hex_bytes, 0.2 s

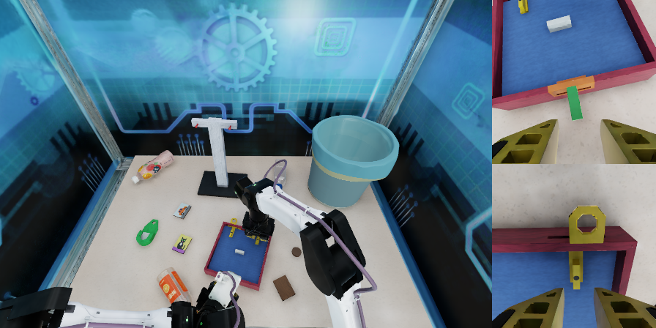R 31 744 373, 1 100 -2, 96 -1 -28, 20. L -69 743 206, 24 69 68, 89 13 -44, 31. Camera 807, -1 72 69, 100 1 0

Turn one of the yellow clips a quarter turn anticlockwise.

800800800800800800C867B17FF7F682A851785AA1
